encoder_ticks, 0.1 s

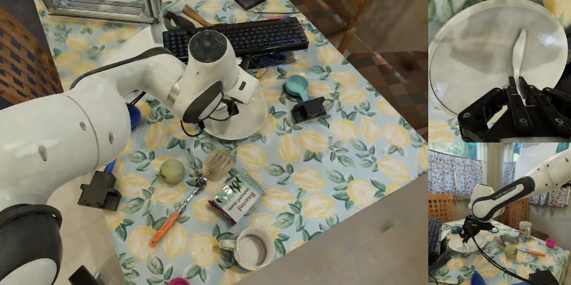R joints 12 69 -10 -55 16 144 33, 858 103 33, 33 7 -94, 50 84 24, 8. Camera 462 -176 717, 34 29 -89, 66 -75 0
2188,2827,1934,1420,2229,3683,2424,8

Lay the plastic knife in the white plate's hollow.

2186,2825,1934,1417,2232,3679,2421,0
